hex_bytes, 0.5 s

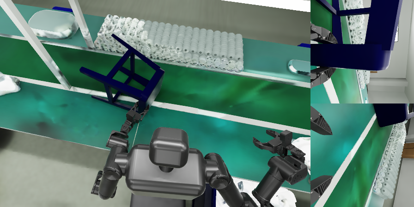R 627 1019 346, -33 59 73, 90 -2 43, 94. L -57 1098 583, 51 9 86, 85 8 -51, 51. Camera 1244, 1 88 47, 100 -2 0

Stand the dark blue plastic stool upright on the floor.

800800800800800800000CEF6D973C7CF8384A1E68
